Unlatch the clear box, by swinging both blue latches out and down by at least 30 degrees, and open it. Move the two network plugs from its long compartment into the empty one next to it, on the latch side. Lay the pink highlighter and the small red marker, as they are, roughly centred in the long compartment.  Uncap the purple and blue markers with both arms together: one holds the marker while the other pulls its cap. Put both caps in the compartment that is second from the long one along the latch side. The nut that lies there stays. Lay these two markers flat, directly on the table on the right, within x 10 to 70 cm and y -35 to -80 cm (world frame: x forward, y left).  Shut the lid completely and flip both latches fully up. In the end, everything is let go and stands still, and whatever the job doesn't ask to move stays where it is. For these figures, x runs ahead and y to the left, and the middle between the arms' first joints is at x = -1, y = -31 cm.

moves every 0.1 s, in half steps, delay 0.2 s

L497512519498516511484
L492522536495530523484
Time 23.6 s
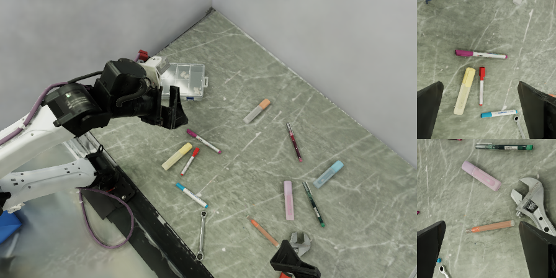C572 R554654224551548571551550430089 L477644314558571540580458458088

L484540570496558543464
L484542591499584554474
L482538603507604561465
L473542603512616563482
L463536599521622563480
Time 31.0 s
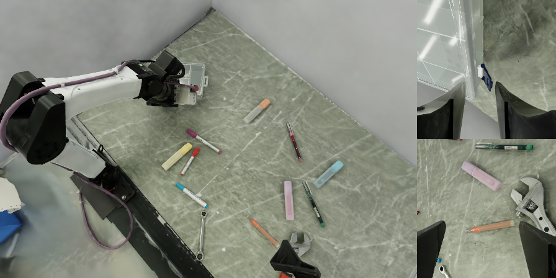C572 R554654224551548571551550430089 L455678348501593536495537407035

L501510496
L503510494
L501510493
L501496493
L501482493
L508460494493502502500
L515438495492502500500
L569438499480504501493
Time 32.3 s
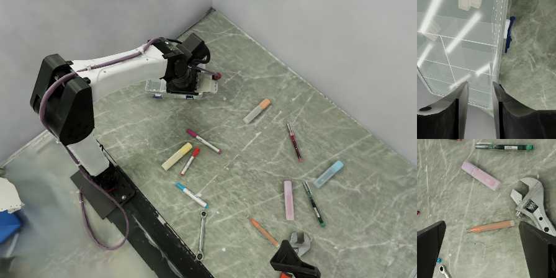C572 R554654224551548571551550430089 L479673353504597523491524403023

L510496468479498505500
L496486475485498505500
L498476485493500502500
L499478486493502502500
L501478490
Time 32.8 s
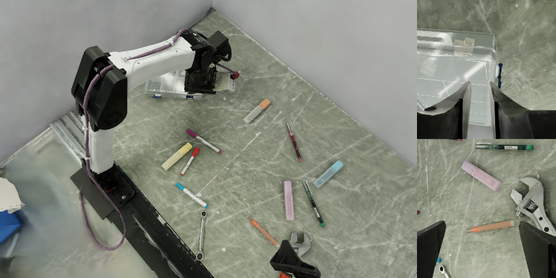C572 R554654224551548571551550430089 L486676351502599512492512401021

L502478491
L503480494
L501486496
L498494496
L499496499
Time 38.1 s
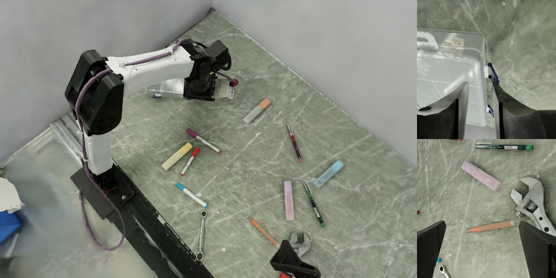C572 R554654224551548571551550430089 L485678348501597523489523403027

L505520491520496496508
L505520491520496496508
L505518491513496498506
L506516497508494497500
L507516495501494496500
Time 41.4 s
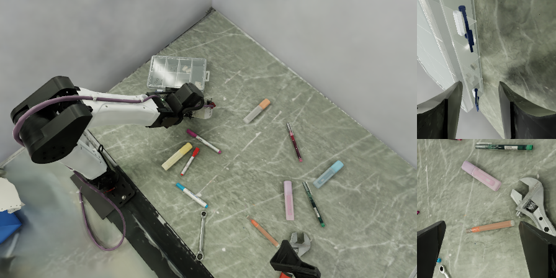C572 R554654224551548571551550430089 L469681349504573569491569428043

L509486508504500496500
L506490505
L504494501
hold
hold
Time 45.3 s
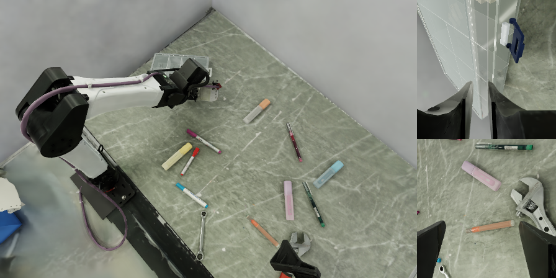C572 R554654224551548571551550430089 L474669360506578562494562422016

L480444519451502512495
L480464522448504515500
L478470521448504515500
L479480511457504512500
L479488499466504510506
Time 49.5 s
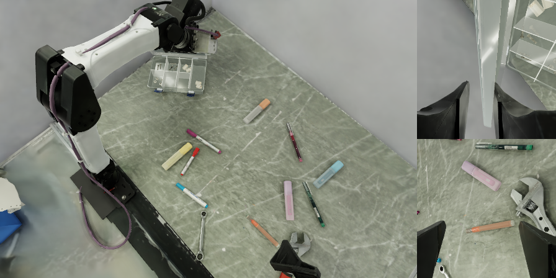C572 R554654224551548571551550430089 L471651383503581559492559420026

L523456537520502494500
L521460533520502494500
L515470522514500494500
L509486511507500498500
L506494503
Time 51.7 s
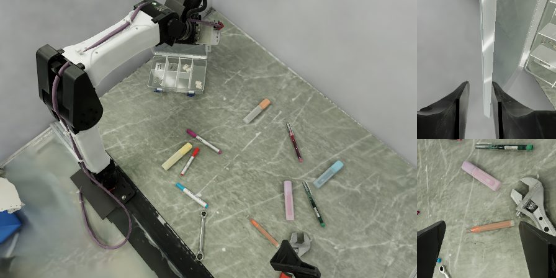C572 R554654224551548571551550430089 L474646388505575566493566425026

L497470470
L498454460
L508474442484504485500
L517494429468508473500
L531540417442512457508
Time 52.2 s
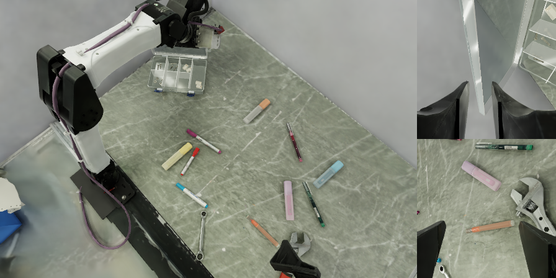C572 R554654224551548571551550430089 L474646383505579561491561422026

L547584407422518449508
L551608406410520444509
L551624409406520446500
L548614416416518452505
L546592420428516458500
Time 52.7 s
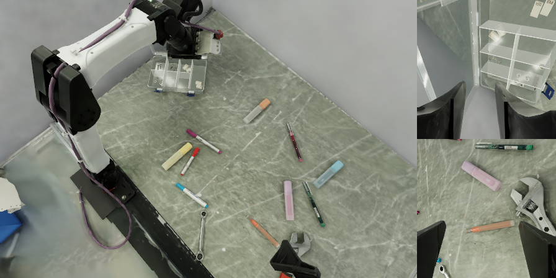C572 R554654224551548571551550430089 L480659372528592528493531405036

L537554436448512465500
L526530448462510473500
L514518461472506483500
L506512470481504488500
L502510474484502491500
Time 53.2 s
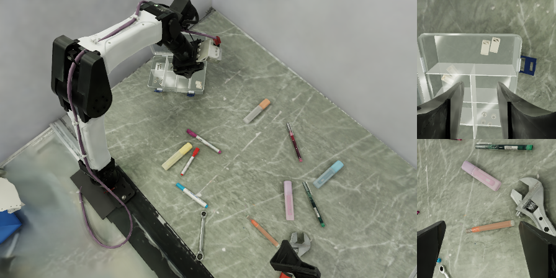C572 R554654224551548571551550430089 L486670365544590501491506401039

L498508479487502493500
L498510479487502493500
L496510480488502495500
L495510482490502496500
L494510483490502499500
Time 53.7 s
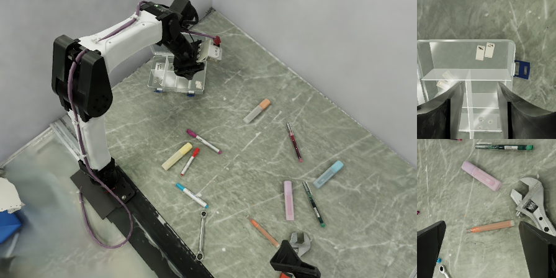C572 R554654224551548571551550430089 L487670364547588498490503401039

L495510485492502500500
L498506490
L498506496
L499506499
L497506500
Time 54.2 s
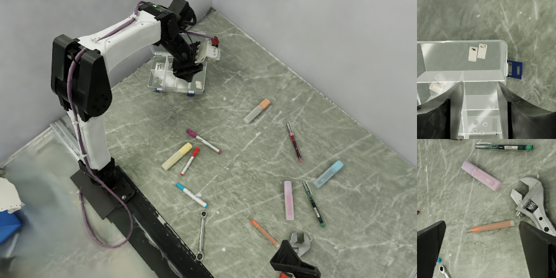C572 R554654224551548571551550430089 L487670362548588494489499401039

hold
hold
hold
hold
L514506505505504510500
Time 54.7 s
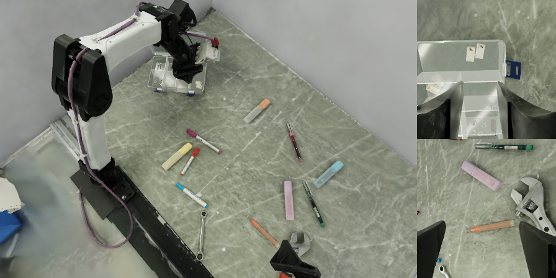C572 R554654224551548571551550430089 L486671361548588493489498401039

L530516509505510518500
L536528511507512522505
L542530514509512522505
L526528510511508515500
L515524514512504508500
L508524518513502504500
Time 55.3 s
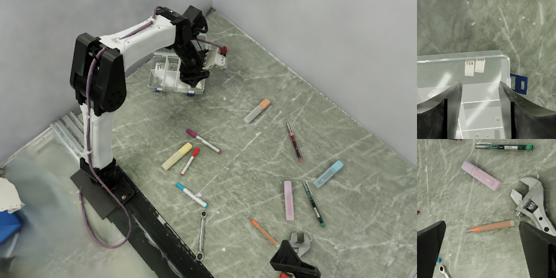C572 R554654224551548571551550430089 L490680361538592488484494401043

L509530517513502501500
L508532512510502501500
L508526512509500502500
L509514514510500501500
L507504510509500502500
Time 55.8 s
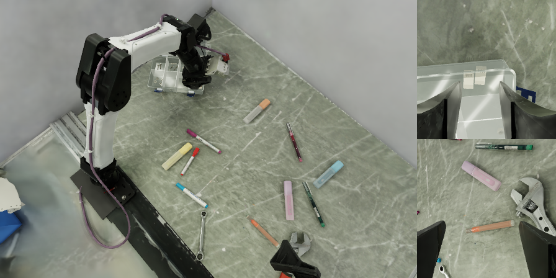C572 R554654224551548571551550430089 L491685361537592490484496401043

L506500508507500501500
L506500508507500501500
L506500508507500501500
L506500508507500501500
L505500510507500501500
L502500507506500503500
hold
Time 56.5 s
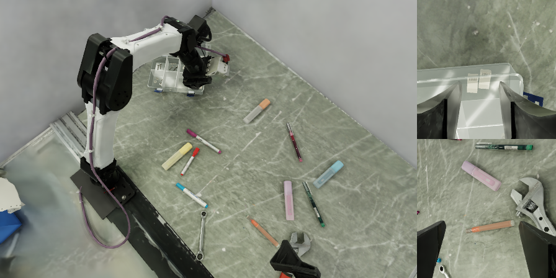C572 R554654224551548571551550430089 L491686363537593492484498401043

hold
L503498497
L503498497
L503498497
L503498497500500500466
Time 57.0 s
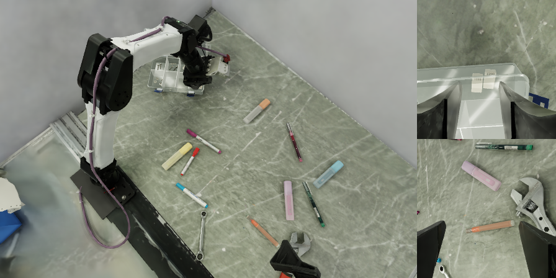C572 R554654224551548571551550430089 L491686363536593493484499401043

L503498497500500500466
L501498499500500500475
L501498499500500500488
L501498499500502500488
L501498499499502499488
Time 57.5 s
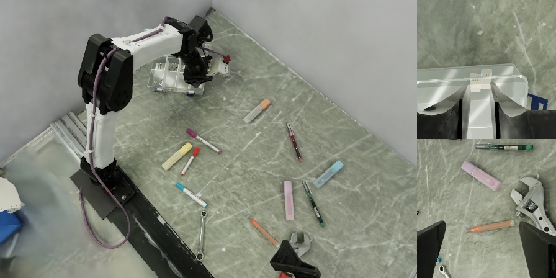C572 R554654224551548571551550430089 L491686363536593494484499401022

L501484499
L501470499
L501446499
L501422499
L473412503501496499490
L445412504503490500490
L425426499503488500490
L415436501504486501490
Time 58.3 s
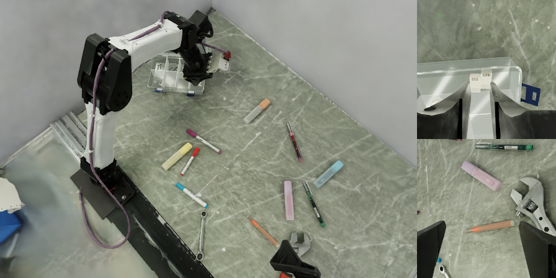C572 R554654224551548571551550430089 L490681362535593492484498401022

L431456501501490501490
L453470500501494501490
L476478497
L483480495
L486476498
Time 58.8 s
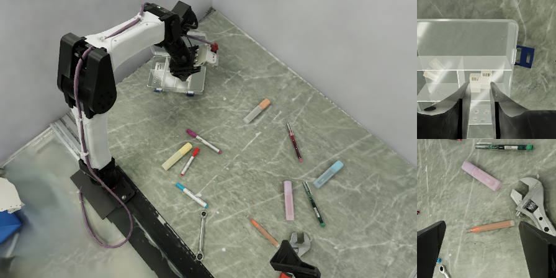C572 R554654224551548571551550430089 L480676363534594495490498400022

L487474499
L487472499
L487472499
L489474500
L490482499
L494494500
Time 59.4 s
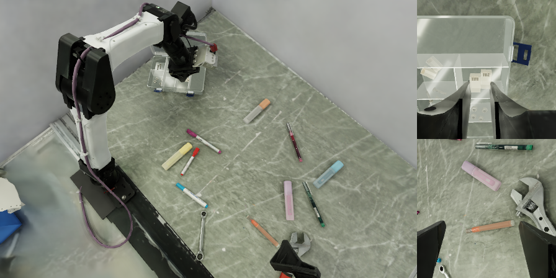C572 R554654224551548571551550430089 L479673363534594496490499400022

L499502499
L501506499
L501506499
L503506500
L503506500
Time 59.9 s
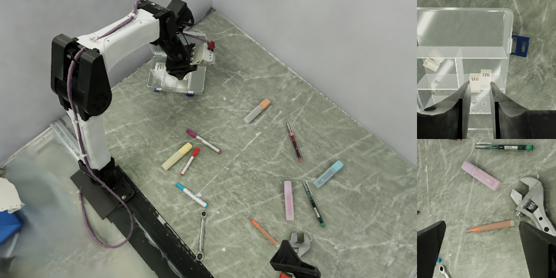C572 R554654224551548571551550430089 L478672362534594496491500400022

L503504500
L503504500
L503504500
L503504500
L503504500
L503504500
L503504500
L503504500
L503504500
L501504501
L501504501
L500522500
L500538500500502500490
L500550497
L500554500
L503552506
L506548508
L505536510
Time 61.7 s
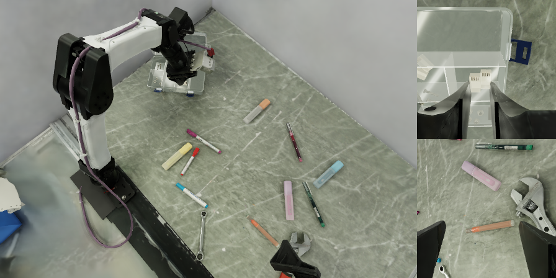C572 R554654224551548571551550430089 L477680361533594494491497400022

L506526508
L503514508
L503506506
L500504503
hold
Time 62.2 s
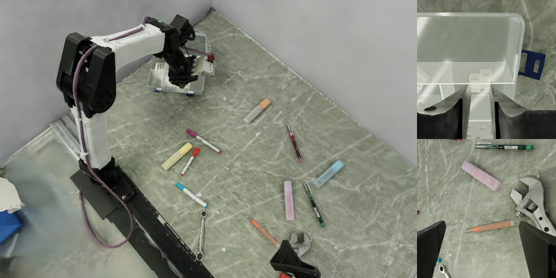C572 R554654224551548571551550430089 L478685362534594496491499400022

hold
hold
L500502500500502500514
L500502500500502500508
L500500500500500500506
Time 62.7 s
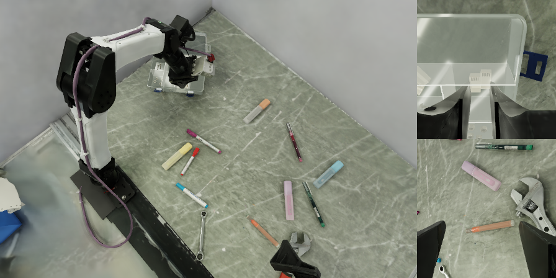C572 R554654224551548571551550430089 L478685362534594496490499401022

hold
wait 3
L500486500
L500470500
L500446500
L501420501
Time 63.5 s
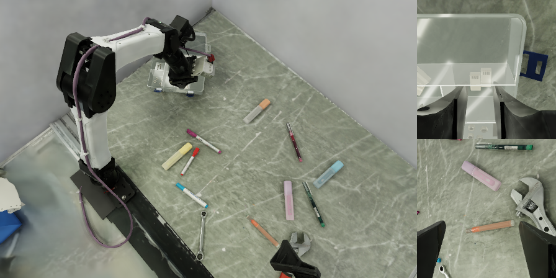C572 R554654224551548571551550430089 L478685362534594496490499401029

L498412487503500497500
L493412469503500494500
L488442454503500494500
L488470445501500493500
L494502459
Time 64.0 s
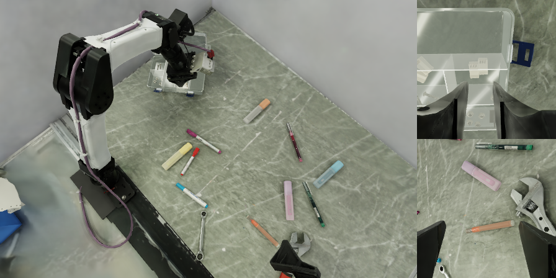C572 R554654224551548571551550430089 L477677359534594495489499401029

L502520480
L511514500505498494500
L513506507508498494500
L512500505505498494470
L509494502504498496470
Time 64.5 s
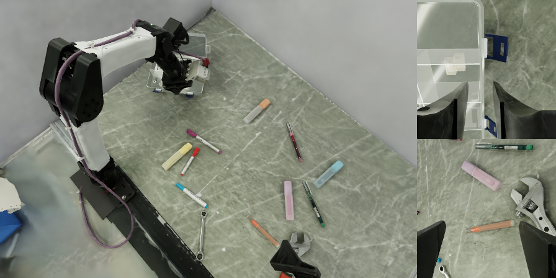C572 R554654224551548571551550430089 L474681354535593494489497401029

L507490501503498497482
L506490497
L506490497
L504490498
L504490487
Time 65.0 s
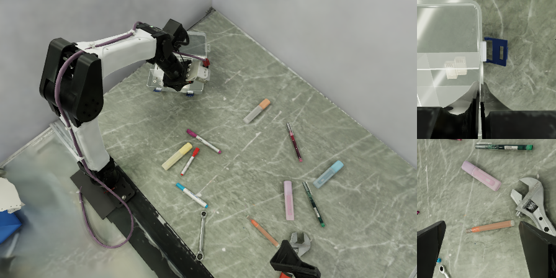C572 R554654224551548571551550430089 L475682355536593495489499401002

L503490476501494499498
L502490469500494500498
L503490465500494500498
L502490477
L499490486
L500490492
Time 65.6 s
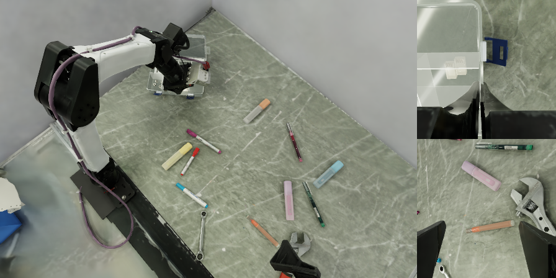C572 R554654224551548571551550430089 L475682351537593496492500400002

L500490494
L500490494
L500490494
L500490494
L500490497
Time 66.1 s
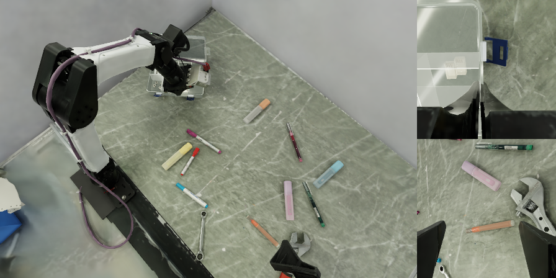C572 R554654224551548571551550430089 L475682350537593497492499400002

L500492500
L500492503
L499494504
L500494506
L502496507
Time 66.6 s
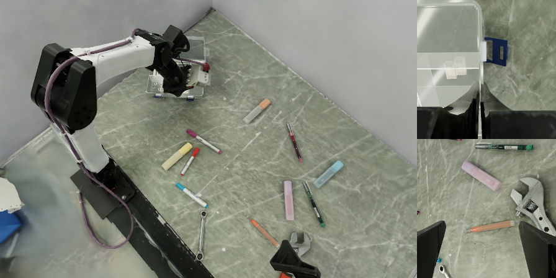C572 R554654224551548571551550430089 L475681349536593496494498400002

L503496508
L503496508
L503496508
L503496508
L503496508
L503496508
L502496507
L502496507
L502496507
